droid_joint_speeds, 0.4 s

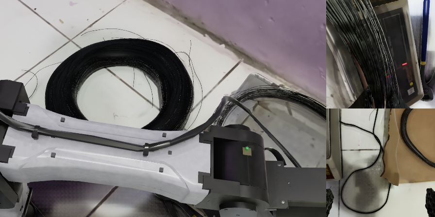R joints -14 76 100 -84 -6 -11, 275 -356 324, 50 0 -87, -1 -100 0, 94. L joints -53 111 100 -68 -12 50, 283 6 154, 29 -3 -96, -94 20 -29, 19. Camera 96 6 700, 37 34 -87, 67 -74 0

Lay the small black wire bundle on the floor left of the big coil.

[0.00, 0.00, 0.00, 0.00, 0.00, 0.00, 0.00, 0.00, 0.01, 0.00, 0.00, 0.00, 0.00, 1.00]
